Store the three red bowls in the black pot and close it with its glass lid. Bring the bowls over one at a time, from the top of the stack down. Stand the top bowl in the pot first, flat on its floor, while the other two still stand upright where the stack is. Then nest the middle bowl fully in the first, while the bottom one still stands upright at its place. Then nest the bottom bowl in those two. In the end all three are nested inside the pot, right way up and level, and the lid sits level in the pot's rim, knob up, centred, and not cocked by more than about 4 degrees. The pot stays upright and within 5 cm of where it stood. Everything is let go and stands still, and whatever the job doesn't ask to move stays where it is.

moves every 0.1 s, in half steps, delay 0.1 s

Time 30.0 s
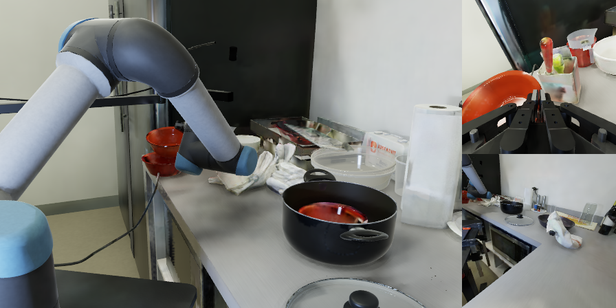C516 R475578583481541589595532505003

R750470349481524508497
R689476379486518507497
R737468322484526511497
R681476358487520509497
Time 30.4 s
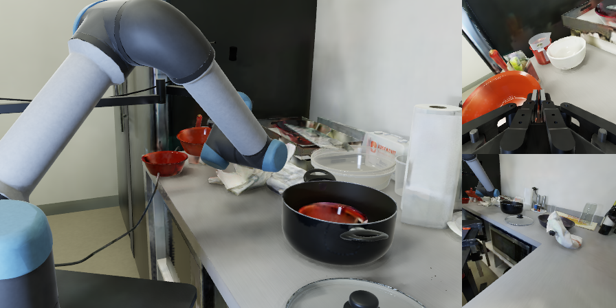C516 R503575568488547588594534494003

R727466290483528514497
R673474332488522511497
R707466262485530517497
R654474311490522514497
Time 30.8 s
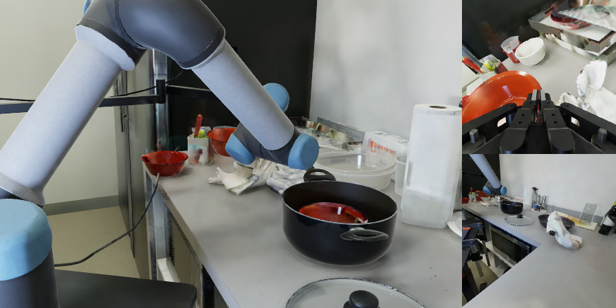C516 R527571546495551586591538482003

R676466245489530520497
R630474301493524515497
R641468240495530521497
R601476299497524517497
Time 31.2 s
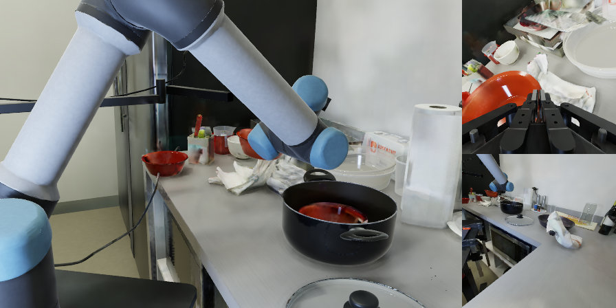C516 R547567519501555584585543471003

R605472247498530521497
R574478308499524516497
R573474267501528519497
R561472251504532519497
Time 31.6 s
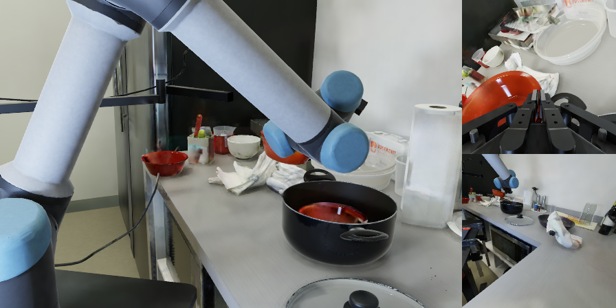C516 R559564492506556583578549461003

R544478300504526517497
R532480300505528518497
R521482327506524515497
R513486360506520513497
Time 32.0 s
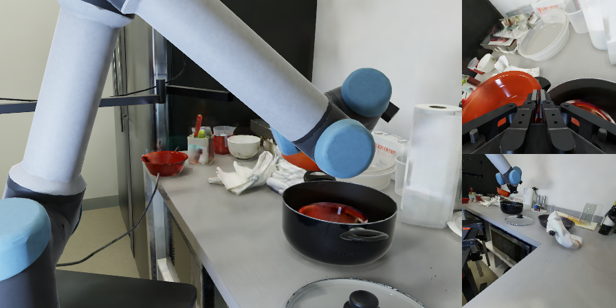C516 R564561466512555583569555453003

R508492402504514509497
R503496442503508505497
R501498470
R500500486
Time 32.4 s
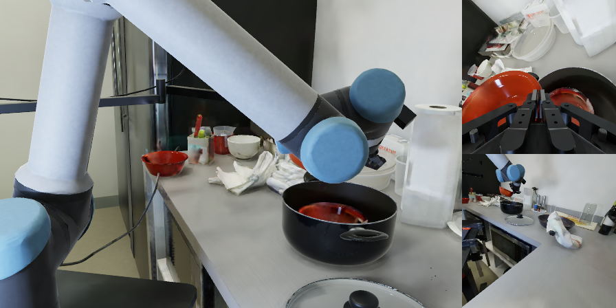C516 R565559455515554583564558450003

R498502494
hold
hold
hold
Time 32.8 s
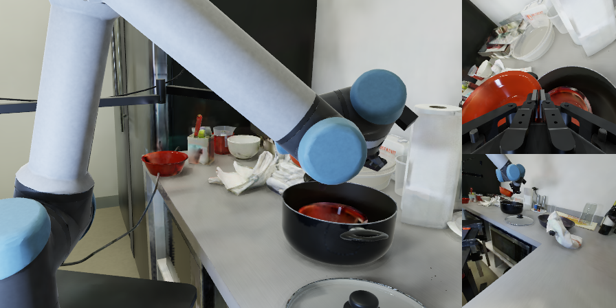C516 R565560454515554583564559450003

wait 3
R503512498497506495497
R507522495493512490497
R510534493490518485497
R510534493491518487497
R510538493491520484497
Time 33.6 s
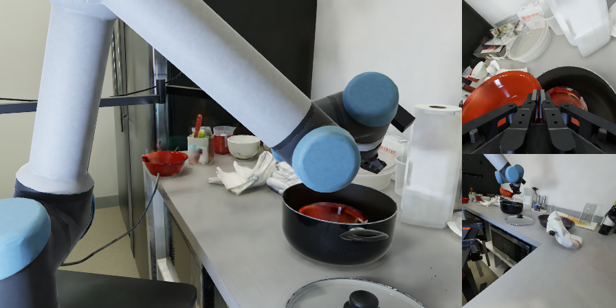C516 R566562453521555581564555446003

R512542492491522484497
R512546492490522482497
R510540493491520484497
R510542493491520484497
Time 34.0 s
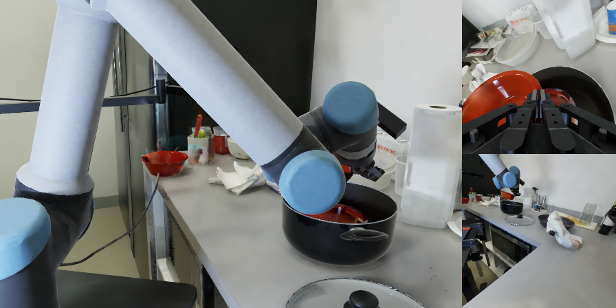C516 R567566452531556577562549439003

R510542493490522482497
R512546492489522481497
R510540493491520484497
R509542492491520484497
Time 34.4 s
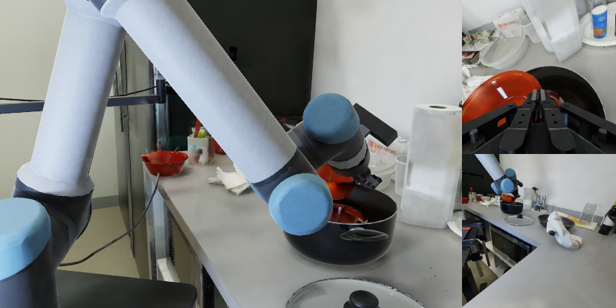C516 R569572451543557571560541431003

R510542490490522482497
R510544490490524482497
R510540493490520485497
R506540498492514488497
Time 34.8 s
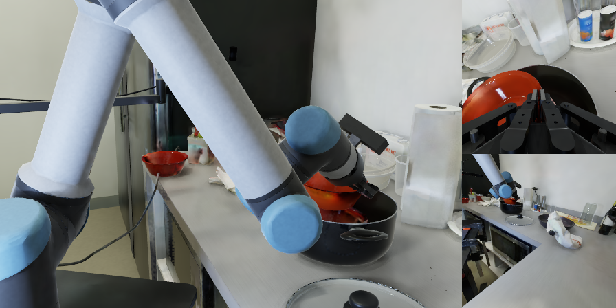C516 R570576450553556564556534424003

R504542502495510493497
R501546504498504497497
R500550507
R499542506
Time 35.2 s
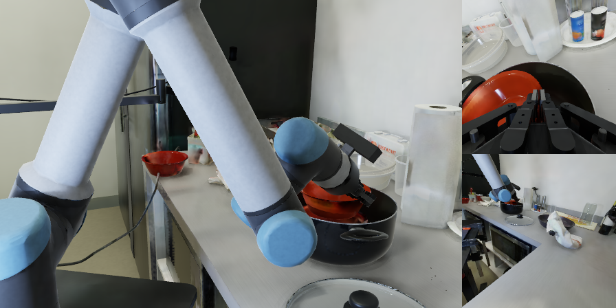C516 R570581450556555561554531422003

R499536506494500495497
R498530504487502492497
R499528503481502486497
R499526503477500484497
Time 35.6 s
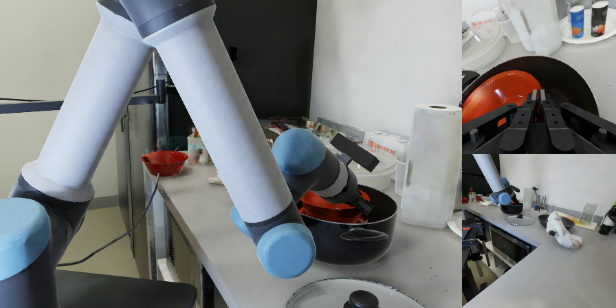C516 R570585450558556559555527421003

R499526503474500484497
R499526503473500482497
R499526503473500482497
R499526503473500482497
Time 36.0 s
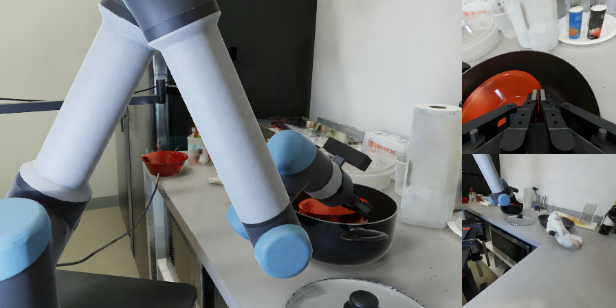C516 R570588450562558553556515419003

R499530503468500478497
R498534504464500476497
R497534502464500476497
R497536502467500477497
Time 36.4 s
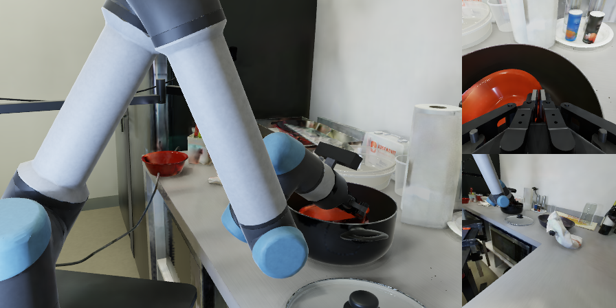C516 R570591451568558545557499418004

R497532502475500485496
R498528501483500490496
R498522501491500497495
R498516501
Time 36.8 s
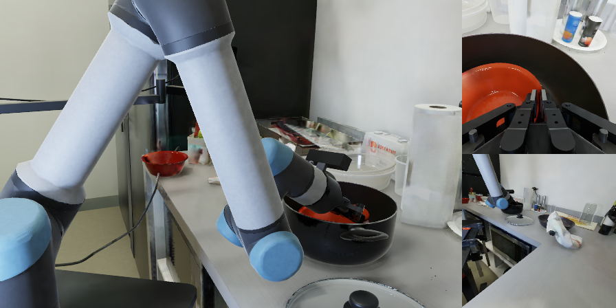C516 R570594451571557540556487418005

R498512501
R498510501
R498508501
R498504501
R499504503500500500514
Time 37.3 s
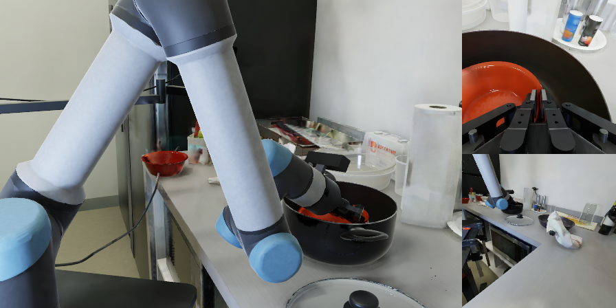C516 R570594451572558539556486418005

R498504501500500500512
R498504501500500500512
R500504500500500500512
R501504502
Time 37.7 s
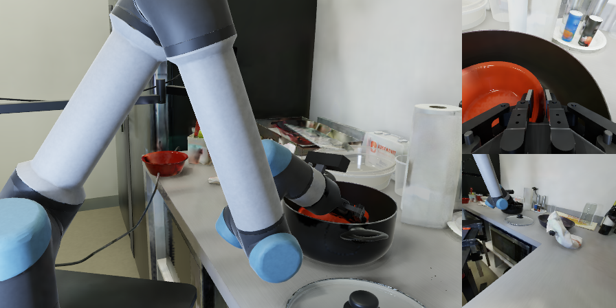C516 R570594451572558540556486418017

R501504502
R501504502
hold
hold
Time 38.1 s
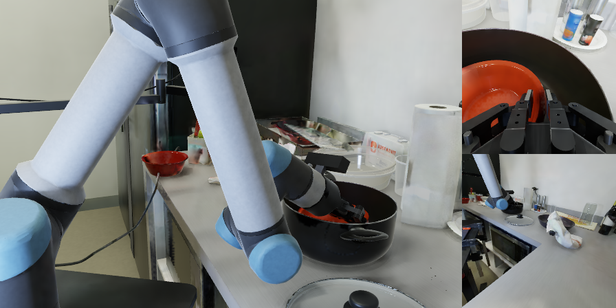C516 R570595451571558540556486418017

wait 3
R500486500
R500474500
R500464500
R500456500
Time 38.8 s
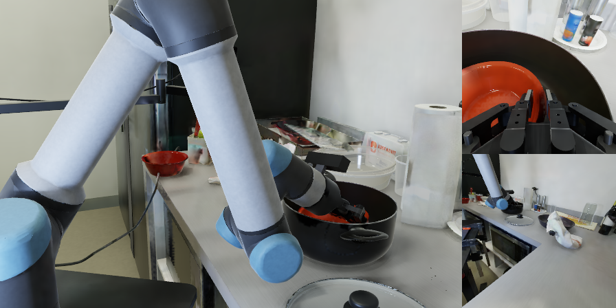C516 R570593451572558540556486418017

R499454498
R491454497505498507500
R481458494506496513500
R473460492511494519500
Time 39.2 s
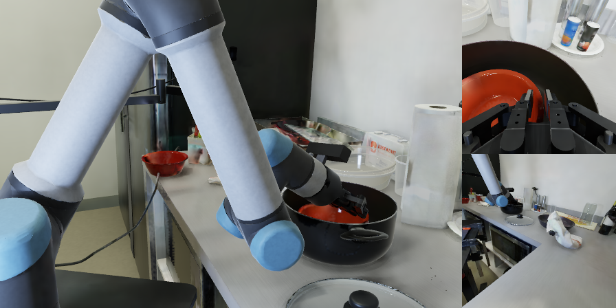C516 R570588451571558540557487419017

R474470491510494518500
R472472491514494520500
R469472490515492521500
R465470488516492523500
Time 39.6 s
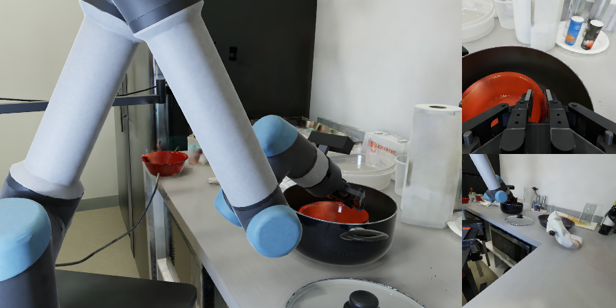C516 R567584450565561545559496420017

R470474489514494520500
R469474487514494520500
R468472488515494521500
R465470488516492523500
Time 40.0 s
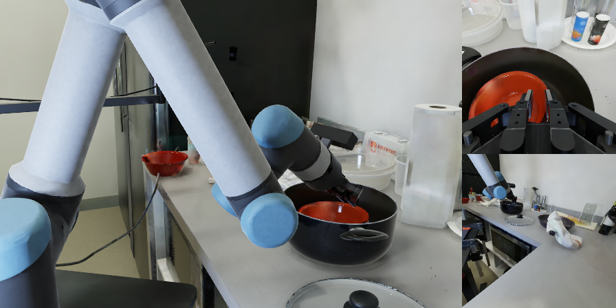C516 R564581449558564551562506422017

R470476489514494520500
R469474490514492520500
R468474488513492523500
R465470488514492524500
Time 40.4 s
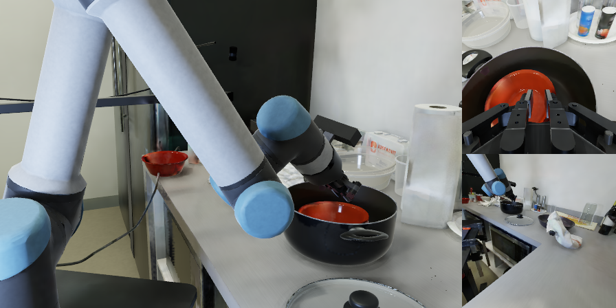C516 R560578448551565556563516424017

R470476489512494521500
R477482492509496513500
R485490496506498508500
R491494497
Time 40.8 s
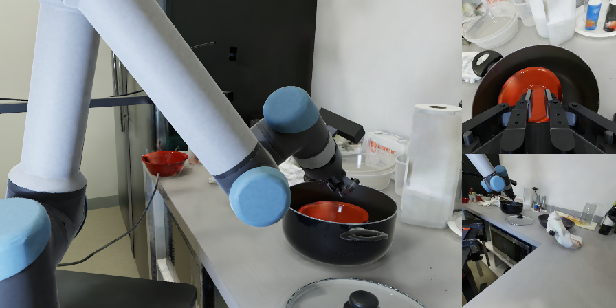C516 R558575447545566560564524427017

R493498497
R495500496
R496500498
hold
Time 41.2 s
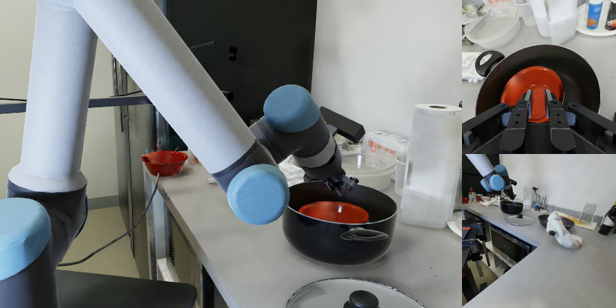C516 R557574447544566561563525427017

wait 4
R502500513500496500500
R504498555503490498500
R504496619505478497500
R498496698510464493500
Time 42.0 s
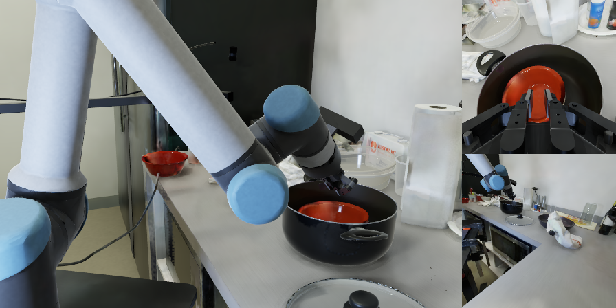C516 R557574450543566562565525428017

R478498781514450493500
R478500742513458494500
R443506797514450493500
R449506725511462495500
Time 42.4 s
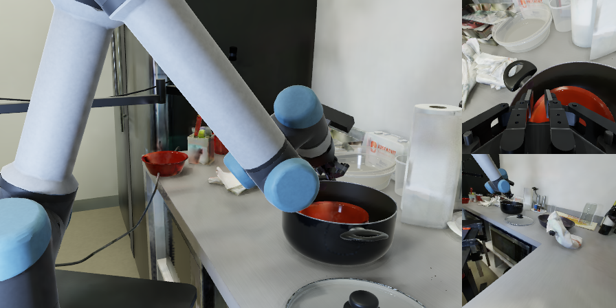C516 R555574479532561572578526443017

R406516789514452495500
R419514724512462496500
R362526790515450497500
R386522725512460499500
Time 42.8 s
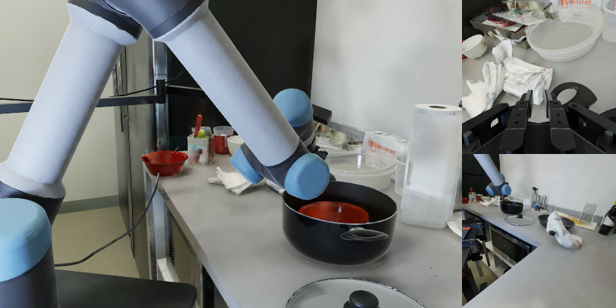C516 R546576509520557580587527459017

R321536782516450499500
R353530716512460499500
R284544761514450500500
R326536698512462499500
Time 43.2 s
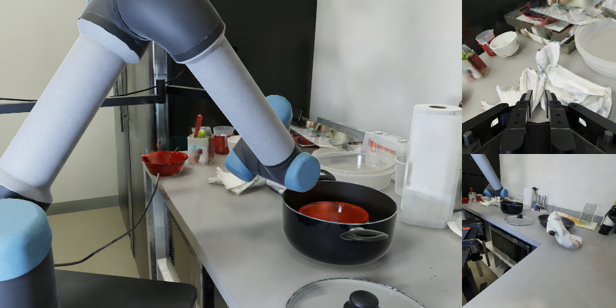C516 R527579539505552585593529477017

R264548729513454501500
R314538670511464502500
R264548686511458502500
R317536636509468503500
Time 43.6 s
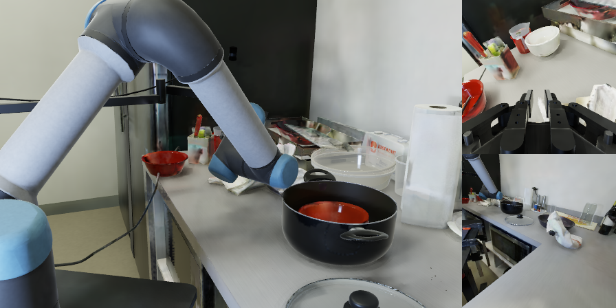C516 R503584563490548587595530495017

R284544642509464503500
R284544627509466503500
R308540606508470502500
R357530575507478503500
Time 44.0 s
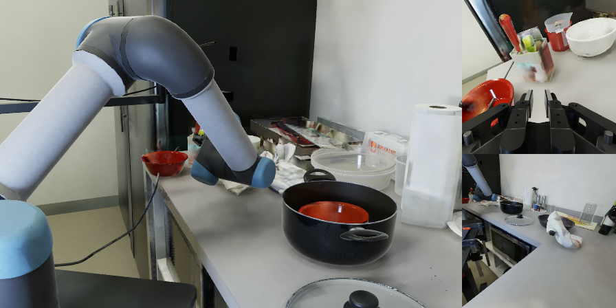C516 R478589579477545586595531510017

R410518545504486502500
R451510524503492501500
R475506513
R487504506
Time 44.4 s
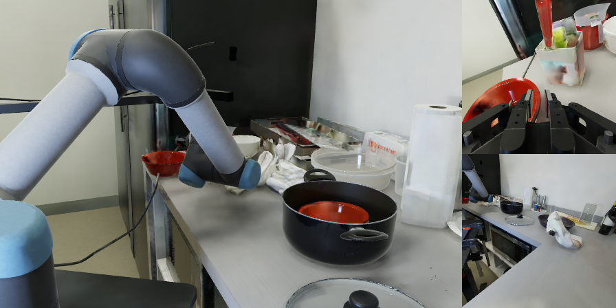C516 R468591584472543586594531516017

R492502506
R495502503
hold
hold
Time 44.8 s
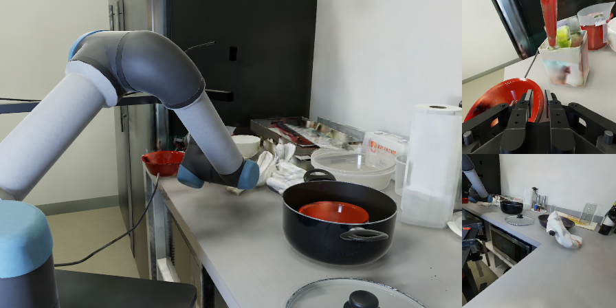C516 R467592585471543586594531516017

hold
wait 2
R498506508492498498500
R494514516483496497500
R492520523475494495500
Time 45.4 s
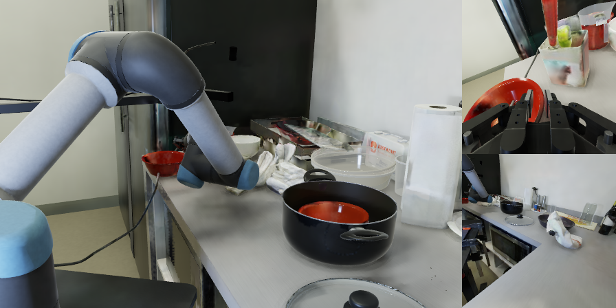C516 R466593586471544585594531516017

R489522530471492496500
R488522525476492497500
R488522521483494497500
R490516514491496497500
